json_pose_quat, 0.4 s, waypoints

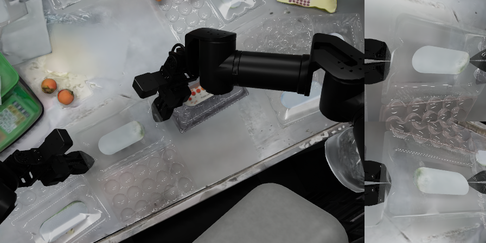R 424 15 40, -20 47 -86, 98 17 -14, 0. L 385 234 37, -4 -51 -86, -98 -16 14, 0. Camera 201 32 1025, 18 -8 -98, -40 -92 0
{"right": {"position": [0.424, 0.015, 0.040], "rotation": [0.241, -0.633, -0.726, -0.115], "gripper": 0.000}, "left": {"position": [0.385, 0.234, 0.037], "rotation": [0.217, 0.747, -0.609, 0.153], "gripper": 0.000}}

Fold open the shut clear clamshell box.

{"right": {"position": [0.427, -0.002, 0.041], "rotation": [0.241, -0.636, -0.725, -0.114]}, "left": {"position": [0.382, 0.248, 0.039], "rotation": [0.217, 0.748, -0.608, 0.152]}}
